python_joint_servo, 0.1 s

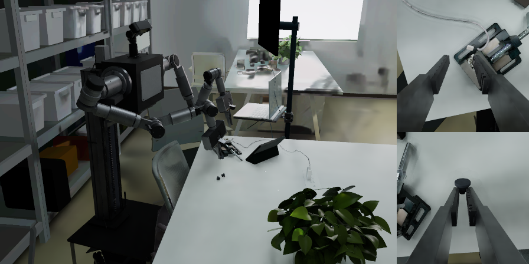R joints 149 -124 -107 -37 4 85 52, 412 113 56, 16 26 -95, -21 -93 -29, 9. L joints -108 -84 108 -134 -10 134 -25, 387 393 139, 28 -2 -96, 0 -100 2, 30. Camera 940 -1679 870, -32 88 -34, 94 34 0
right.servo_j([2.607, -2.172, -1.865, -0.640, 0.075, 1.484, 0.901])
right.gripper.move(0.009)
left.servo_j([-1.894, -1.463, 1.881, -2.343, -0.175, 2.334, -0.433])
left.gripper.move(0.030)

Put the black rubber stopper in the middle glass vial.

right.servo_j([2.572, -2.148, -1.860, -0.710, 0.105, 1.495, 0.736])
right.gripper.move(0.000)
